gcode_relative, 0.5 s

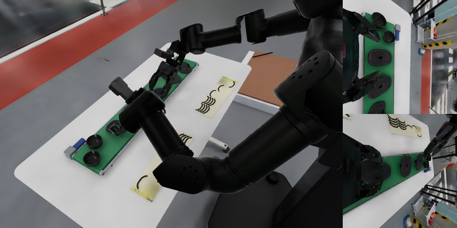R 598 -88 46, 21 63 -74, 95 -32 0, 60. L 610 183 93, 65 -3 -76, -3 -100 1, 96. Camera 113 645 799, 33 -62 -72, -88 -47 0

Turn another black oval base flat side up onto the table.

T1 G91 G1 X-0.6 Y-0.4 Z29.0 A5.2 B4.2 C-4.1 S48.2
T2 G91 G1 X-26.3 Y-24.5 Z9.1 A-11.7 B0.8 C-1.2 S96.0
